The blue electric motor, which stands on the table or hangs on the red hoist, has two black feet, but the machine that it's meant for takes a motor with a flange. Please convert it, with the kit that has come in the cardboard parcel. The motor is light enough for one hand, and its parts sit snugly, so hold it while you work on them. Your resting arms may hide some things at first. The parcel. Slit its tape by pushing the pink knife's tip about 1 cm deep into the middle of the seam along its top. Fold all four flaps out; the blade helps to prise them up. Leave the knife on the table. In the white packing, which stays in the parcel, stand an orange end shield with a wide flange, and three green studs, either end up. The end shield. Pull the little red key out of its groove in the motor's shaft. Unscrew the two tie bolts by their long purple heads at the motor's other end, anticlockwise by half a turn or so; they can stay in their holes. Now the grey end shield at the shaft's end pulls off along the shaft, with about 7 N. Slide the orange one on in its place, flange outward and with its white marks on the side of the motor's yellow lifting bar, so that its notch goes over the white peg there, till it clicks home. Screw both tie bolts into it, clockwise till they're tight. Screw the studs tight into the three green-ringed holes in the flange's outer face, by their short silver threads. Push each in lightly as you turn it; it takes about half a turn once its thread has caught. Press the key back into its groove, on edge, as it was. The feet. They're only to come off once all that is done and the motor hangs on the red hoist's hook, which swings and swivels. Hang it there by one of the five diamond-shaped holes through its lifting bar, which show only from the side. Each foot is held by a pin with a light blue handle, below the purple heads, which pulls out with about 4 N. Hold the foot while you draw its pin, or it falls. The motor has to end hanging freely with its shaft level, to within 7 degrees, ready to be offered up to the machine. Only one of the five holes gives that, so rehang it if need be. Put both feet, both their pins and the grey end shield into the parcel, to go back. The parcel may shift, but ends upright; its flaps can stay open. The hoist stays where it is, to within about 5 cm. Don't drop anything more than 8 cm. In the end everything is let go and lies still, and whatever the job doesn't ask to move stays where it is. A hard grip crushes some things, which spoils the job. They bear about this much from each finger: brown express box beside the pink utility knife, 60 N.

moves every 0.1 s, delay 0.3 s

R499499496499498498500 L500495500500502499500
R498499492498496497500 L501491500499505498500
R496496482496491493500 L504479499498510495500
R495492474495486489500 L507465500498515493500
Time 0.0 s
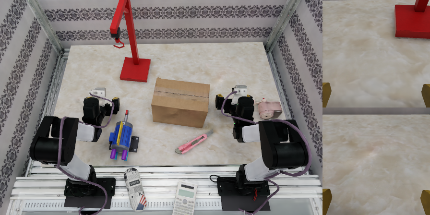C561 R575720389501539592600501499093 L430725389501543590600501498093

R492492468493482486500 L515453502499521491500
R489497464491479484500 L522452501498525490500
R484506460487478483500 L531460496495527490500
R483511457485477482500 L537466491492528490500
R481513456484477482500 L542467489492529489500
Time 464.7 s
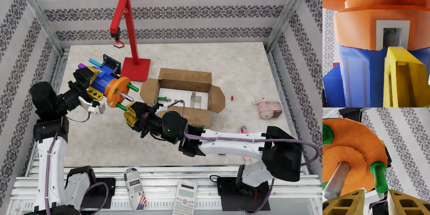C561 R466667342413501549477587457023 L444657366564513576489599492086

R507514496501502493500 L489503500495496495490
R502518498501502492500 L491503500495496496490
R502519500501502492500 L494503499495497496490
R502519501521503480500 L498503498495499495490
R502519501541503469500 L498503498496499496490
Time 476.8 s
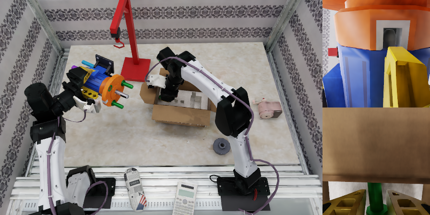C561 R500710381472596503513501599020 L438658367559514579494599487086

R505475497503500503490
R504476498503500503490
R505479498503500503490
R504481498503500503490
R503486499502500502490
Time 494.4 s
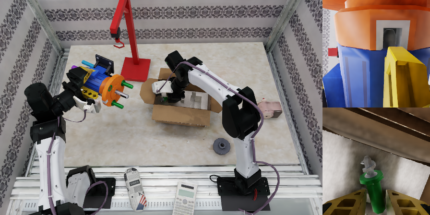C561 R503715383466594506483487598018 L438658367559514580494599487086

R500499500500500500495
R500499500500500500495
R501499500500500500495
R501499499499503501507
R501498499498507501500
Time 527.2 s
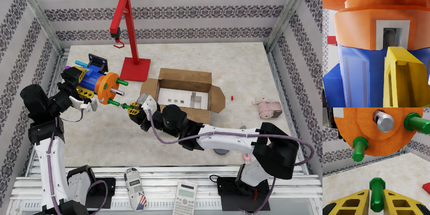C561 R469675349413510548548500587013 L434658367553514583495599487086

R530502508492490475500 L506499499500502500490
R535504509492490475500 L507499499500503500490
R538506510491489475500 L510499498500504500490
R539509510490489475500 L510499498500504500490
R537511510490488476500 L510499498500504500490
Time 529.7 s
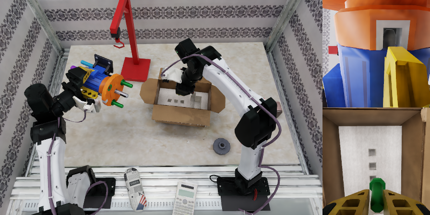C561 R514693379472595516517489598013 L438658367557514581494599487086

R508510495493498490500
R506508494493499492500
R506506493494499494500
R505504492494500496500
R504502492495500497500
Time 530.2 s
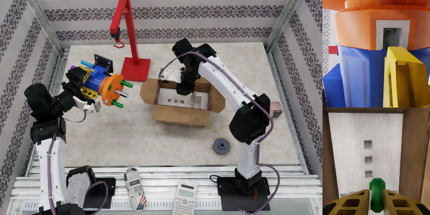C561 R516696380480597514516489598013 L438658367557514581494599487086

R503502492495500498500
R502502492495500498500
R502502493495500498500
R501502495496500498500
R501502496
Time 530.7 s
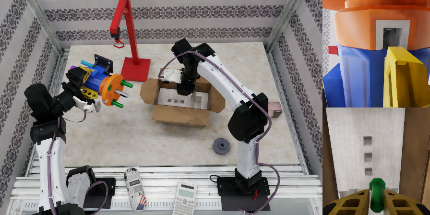C561 R518697380484598512515490598013 L438658367557514581494599487086

R501501497
hold
hold
hold
hold
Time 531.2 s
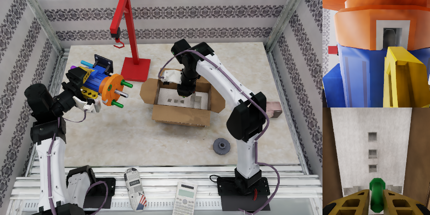C561 R518698379486599508515494599013 L438658367557514581494599487086

R498501500
R497502499
R496505498
R494508498
R494511498
R495513498
R496510501
R496508503502501502500
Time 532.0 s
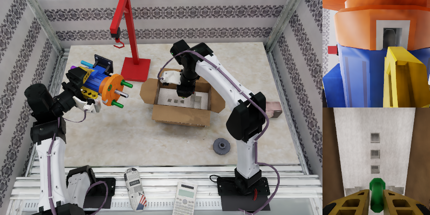C561 R518699378487599507514495599013 L438658367557514581495599487086

R496508504503501502500
R497508504503501502500
R497506503503501502500
R496502504503501503500
R496499504503501503500
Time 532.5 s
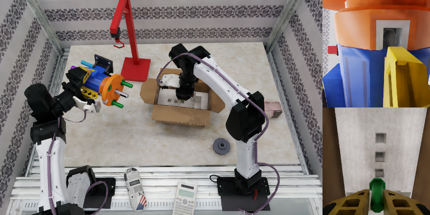C561 R517703377488599505513497599013 L438658367557514581495599487086

R497498503503501503500
R497499503503501502500
R497499503503501502500
R498497502503501502500
R498496501502501502500
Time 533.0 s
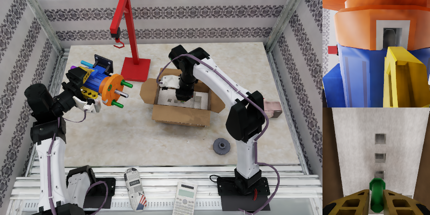C561 R517704377488599505513497599013 L438658367557514581495599487086

R499494500
R499493500
R500494499
R500496499
hold
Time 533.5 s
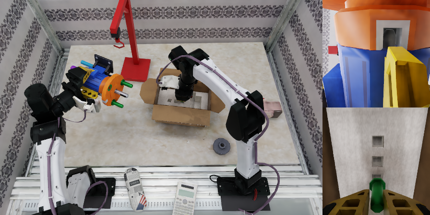C561 R517705378487599507514495599013 L438658367557514581495599487086

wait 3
R500504500
R500506500
R500509500
R499511501
R499508502
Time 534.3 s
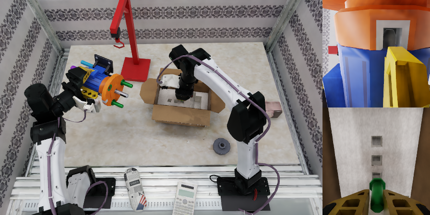C561 R517704378486599508514494599013 L438658367557514581495599487086

R498507503
R498507502
R499509502
R499509501
R499508502
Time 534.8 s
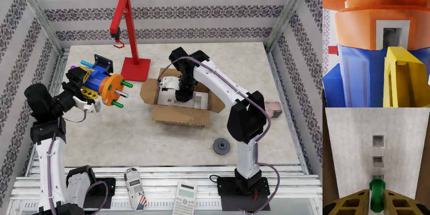C561 R517707377487599507514495599013 L438658367557514581495599487086

R499507501
R499504501
R499503501
R499503501
R499503501
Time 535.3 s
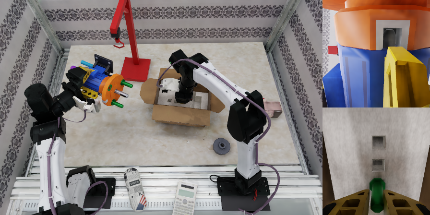C561 R517710378487599507514495599013 L438658367557514581495599487086

R499503501
R499503501
R500500500
hold
hold
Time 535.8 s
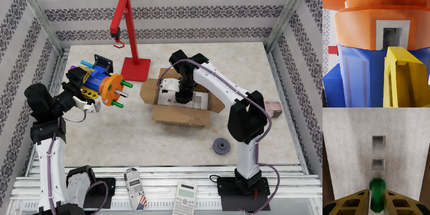C561 R517710378487599508514494599013 L438658367557514581495599487086

hold
R500500500500500500516
R500500500500500500516
R500500500500500500510
hold
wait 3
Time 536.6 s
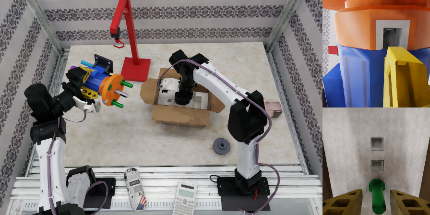C561 R517710378486599508514494599027 L438658367557514581495599487086

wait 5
R502500499500500497500
R504499498500501494500
R505499499501501490500
R508500499501502485500
R509502501501502486500
R510509502500503487500
R511512501499503490500
R509511502499502492500
R507510502499502493500
R507510501498501494500
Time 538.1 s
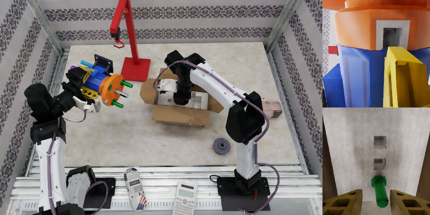C561 R516708377493599511514491599027 L438658367557514581495599487086

R506509501498501494500
R506509501498501494500
R505508501498501495500
R503504501500501497500
hold
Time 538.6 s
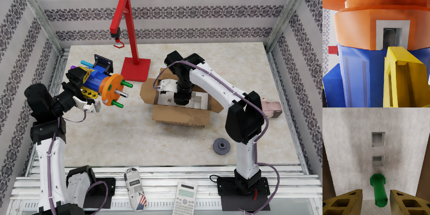C561 R518709377496599510515490598027 L438658367557514581495599487086

R500497501
R499497500
R499497500
R499497500
R499497500
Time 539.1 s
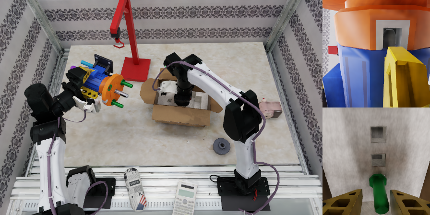C561 R519711377501600509515491598027 L438658367557514581495599487086

R499497500
R500498500
R500498500
R500498500
R500498500
R500498500
R500498500
hold
hold
R500498500
hold
R500498500
R501498500
R501498500
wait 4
R502501500
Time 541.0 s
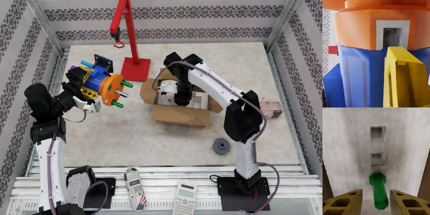C561 R519710377500599510515490598027 L438658367557514581495599487086

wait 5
R501501499
R501501500
R501501500
hold
hold
hold
hold
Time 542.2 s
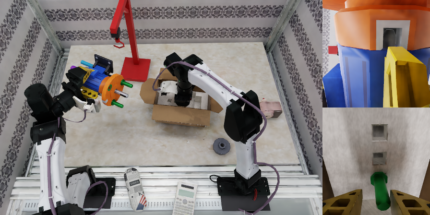C561 R519710377500600509515491598027 L438658367557514581495599487086

R500500501500500500473
R500500501500500500473
R500500501500500500489
R500500500500500500489
R500500500500500500489
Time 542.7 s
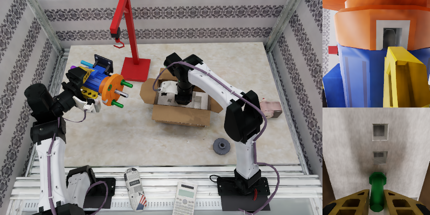C561 R519710377500600510515490598012 L438658367557514581495599487086

R500498500
R500495500
R500488499
R500482499
R500477498
R500476497
R501483495
R503490494498500498490
R503495495497500498490
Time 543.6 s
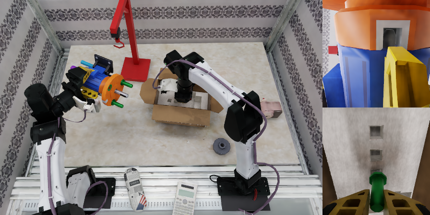C561 R519706378499599511515489598012 L438658367557514581495599487086

R503496496
R501496498
R501498498
R501499498
R501502498
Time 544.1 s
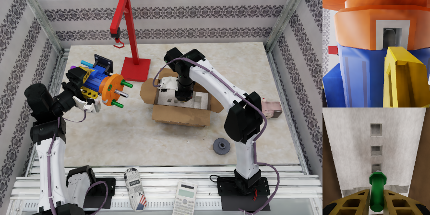C561 R519703377500599511515489598012 L438658367557514581495599487086

R500503499
R499503500
R499504501
R500505501
R500505501
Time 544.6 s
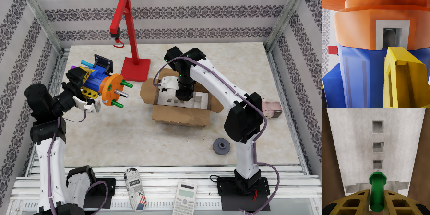C561 R520702376500599510515490598012 L438658367557514581495599487086

R499505501
R499504500
R499503500
hold
hold
hold
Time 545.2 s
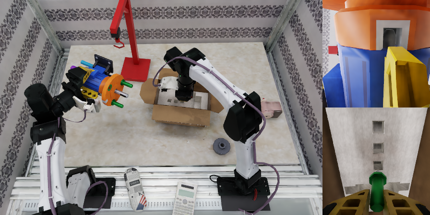C561 R519703376501600509515491598012 L438658367557514581495599487086

R500495500
R500490500502500501490
R499480500505497502490
R498473498509494503490
R496466496515490504490
R493459494520486506490
R489456491525484508490
R485456494527483509490
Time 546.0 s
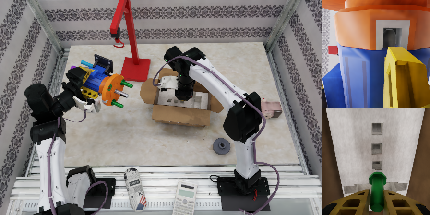C561 R519701376500599511513489599012 L438658367557514581495599487086

R481459496528484509490
R477460497529484510490
R475460495529485510490
R473457494530485511490
R470453493530485512490
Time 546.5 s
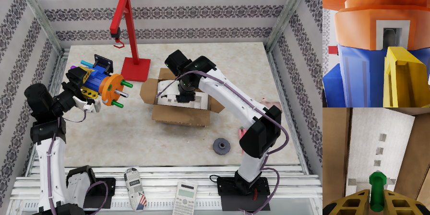C561 R516690370489595530494469595012 L438658367557514581495599487086

R469452492530485512490
R468452491530486513490
R468451490530486513490
R467450489530487514490
R467448489531487515490
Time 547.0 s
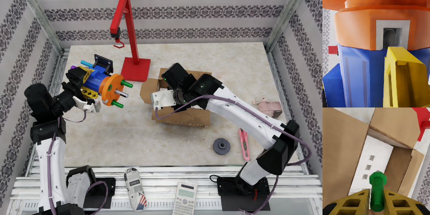C561 R506681362473583549477445580012 L438658367557514581495599487086

R467448489531487516490
R468447489530487517490
R468445489530488518490
R468444489530488518490
R470444488530487519490
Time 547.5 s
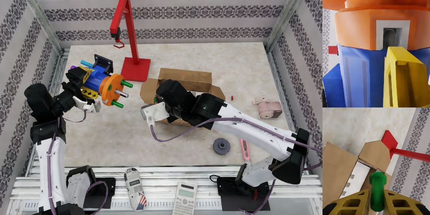C561 R494672354454565560466425556012 L438658367557514581495599487086

R472444489529487519490
R475445490529487520490
R478444491527488520490
R483448492523490520490
R486448491521489520490
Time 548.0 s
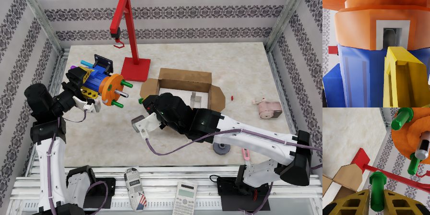C561 R482666348437545563464411527012 L438658367557514581495599487086

R488451490520489519490
R489453489518488518490
R492454490516490518490
R493455491516489518490
R494458492518489518490
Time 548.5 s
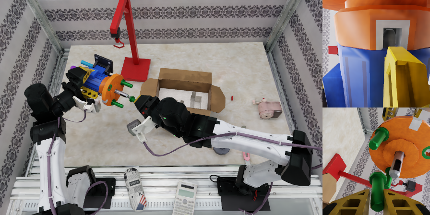C561 R475662347427528562467406504012 L438658367557514581495599487086

R493456492518488519490
R495457493517489518490
R497458496515491518490
R500465497521493510490
R501471498527495502490
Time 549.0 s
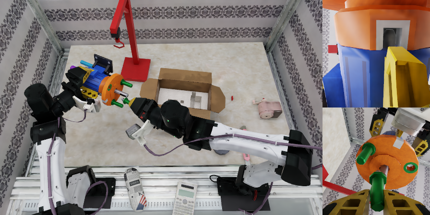C561 R471659344418516555473404487012 L438658367557514581495599487086

R503474498523497501490
R503476499517498504490
R504477500511499507490
R504477500507499509490
R504478500506500509490
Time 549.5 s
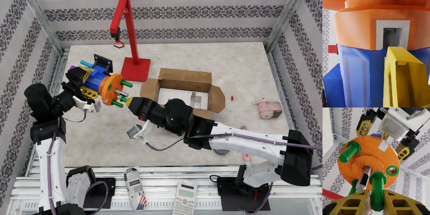C561 R470655344414507550473409467012 L438658367557514581495599487086

R504479501505500509490
R504480500504500509490
R504480500503500508490
R503482499503500507490
R503484499502499506490
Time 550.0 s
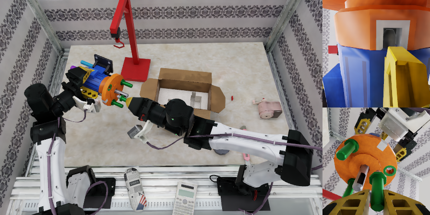C561 R470654344414505550473411462012 L438658367557514581495599487086

R503488499501500504490
R503493499
R502496498
R501498499
hold
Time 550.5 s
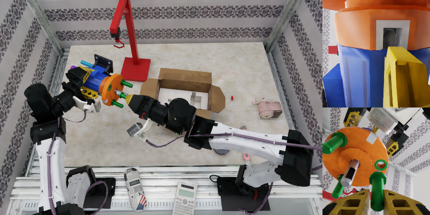C561 R470650344413498550479411460012 L438658367557514581495599487086

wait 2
R497501501
R494501503
R491500504
R488500505
R486500507
R485500507
R486499507
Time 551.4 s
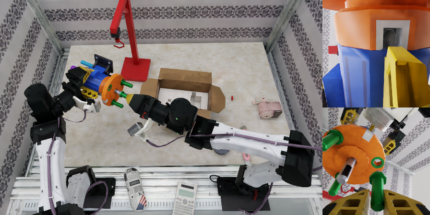C561 R471649344413497550479411459012 L438658367557514581495599487086

R486498507
R488498507
R490499506
R492500505
R493499505
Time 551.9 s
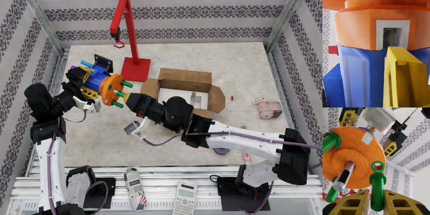C561 R468649345413498550479411460012 L438658367557514581495599487086

R493499505
R493499505
R494500504
R497500503
R499500502
hold
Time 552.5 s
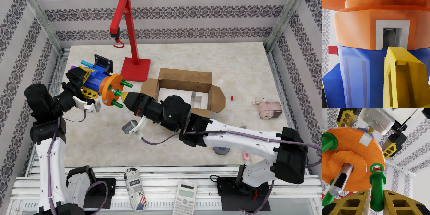C561 R466649346413498550479411460012 L438658367557514581495599487086

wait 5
L503500500500502500490
L505500499
L509500498500504500490
L511500498500505500490
L508500498500504500490
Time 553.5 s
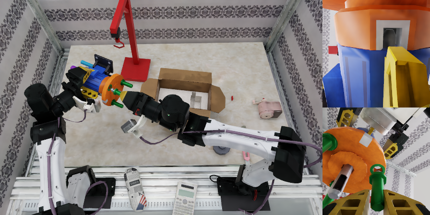C561 R466649346413498550479411460012 L438658367558514581494599487086

L508500498500504500490
L508500498500504500490
L509501498500504500490
L509500498500504500490
L511500498500505500490
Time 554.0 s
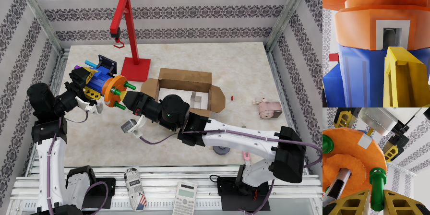C561 R466649346413498550479411460012 L441658366561514578494599487086

L511500497500505500490
L511500497500506499490
R499499498 L511500496500506499490
R499499498 L511500496500506499490
R499499498 L511500496500506499490
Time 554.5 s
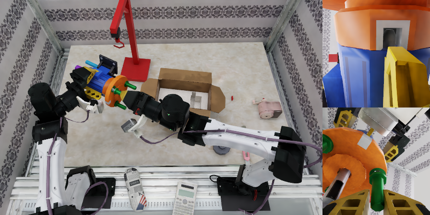C561 R466649347414498551479411460012 L441658366561514578493599487086

R499499498 L511500496500506499490
R499499498 L511500496500506499490
R499500498 L511500496500506499490
R499499497482498511490 L511500496500506499490
R499499497464497522490 L511500496500506499490
R499499497448497531490 L511500496500506499490
R499499496440496535490 L509500496500506500490
R499500496436496537490 L504500498500504500490
R499500496434496538490 L504500498500503500490
R499498496433496540490 L504500498500503499490
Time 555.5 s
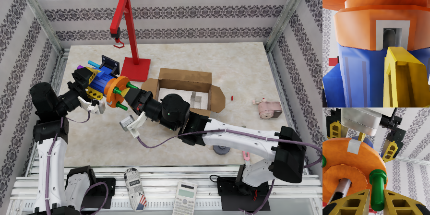C561 R466649347414498551497400491012 L443658366562514577494599487086

R499498496433496540490 L504499498
R500498496433496540490 L503499498
R500497496433496540490 L503500498
R500497496433496540490 L503500498
R501497497433497540490 L502500498
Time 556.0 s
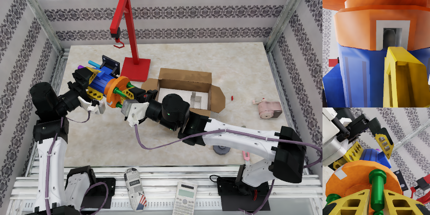C561 R466650347414499550537431562012 L443658366563514576493599487086

R501497497433497540490 L502500498
R502497497433497540490 L502500499
R502497497433497540490 L502500499
R502498498433497539490 L502500499
R502498498433497539490
